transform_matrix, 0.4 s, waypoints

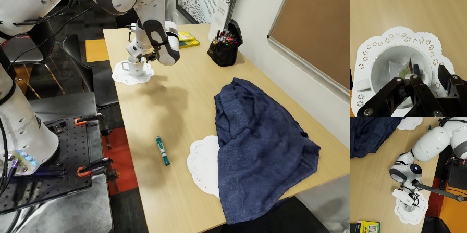R 475 469 85, 8 58 -81, 93 -33 -15, 35. Camera 252 -468 650, 30 62 -72, 93 -36 8
matrix: 0.356 0.931 0.079 0.475 0.743 -0.333 0.580 0.469 0.566 -0.147 -0.811 0.085; gripper: 0.035

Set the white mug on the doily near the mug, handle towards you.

matrix: 0.353 0.932 0.080 0.472 0.746 -0.333 0.576 0.448 0.564 -0.144 -0.813 0.113
